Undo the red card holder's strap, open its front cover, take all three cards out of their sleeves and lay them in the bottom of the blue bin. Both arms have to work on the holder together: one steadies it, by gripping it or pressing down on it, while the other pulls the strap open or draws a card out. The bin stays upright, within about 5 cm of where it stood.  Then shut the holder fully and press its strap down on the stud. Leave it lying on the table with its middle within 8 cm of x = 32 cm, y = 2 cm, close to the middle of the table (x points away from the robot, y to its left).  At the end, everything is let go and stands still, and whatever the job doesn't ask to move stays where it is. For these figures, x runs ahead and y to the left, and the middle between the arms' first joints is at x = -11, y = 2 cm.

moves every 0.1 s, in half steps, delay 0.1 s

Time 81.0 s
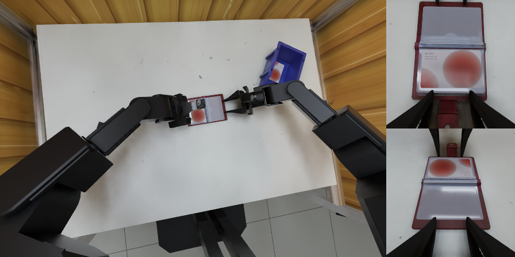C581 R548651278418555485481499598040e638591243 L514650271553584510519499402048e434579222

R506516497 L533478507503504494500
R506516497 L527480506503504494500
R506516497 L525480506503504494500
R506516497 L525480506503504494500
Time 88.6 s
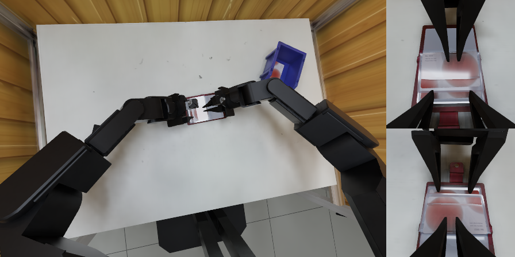C581 R528648275429568483477500597011e625593248 L516650273571569514518501402048e433582220

R531508512501504494500 L505512493
R529508512501504494500 L505512493
R527508512501502494500 L505512493
R527508512 L505512493
R525508510 L505512493
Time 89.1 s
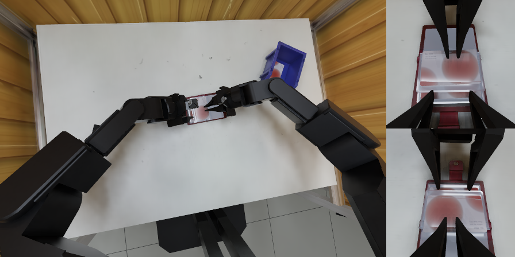C581 R530648275429569484477500597011e626593248 L516650273571569514518501402048e433582220

R519508507 L505512493
R512508502 L505512493
R506508501 L505512493
R506508501 L505512493
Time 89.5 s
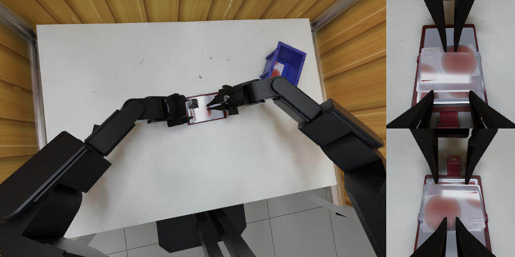C581 R531648276430570485478499598011e627592248 L516650273571569514518501402048e433582220

R506506501 L505512493
R506504503 L505512493
R508506499 L505512493
R513508494 L505512493
R515508496 L505512493
R511508493 L505512493
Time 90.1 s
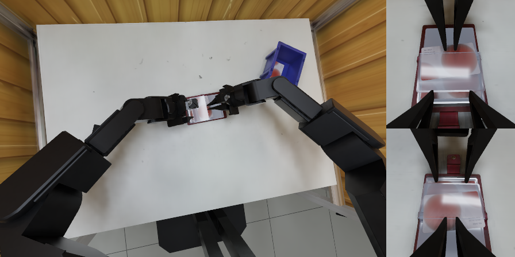C581 R532648277430570485478499598011e627592248 L516650273571569514518501402048e433582220

R501506492 L505512493
R493504489 L505512493
R491502489 L505512493
R491502491 L505512493
